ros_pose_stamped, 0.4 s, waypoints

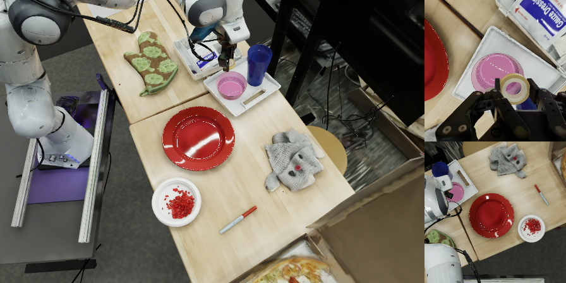R 609 184 121, 3 -4 -100, 43 90 -2, 46. Camera 504 -529 915, 3 45 -89, 100 -7 -1
pose: {position: {x: 0.6087, y: 0.1841, z: 0.1214}, orientation: {x: 0.219, y: 0.975, z: -0.014, w: 0.021}}
gripper: {position: 0.0460}

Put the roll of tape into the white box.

pose: {position: {x: 0.6191, y: 0.3097, z: 0.1095}, orientation: {x: 0.152, y: 0.988, z: -0.001, w: 0.002}}
gripper: {position: 0.0062}
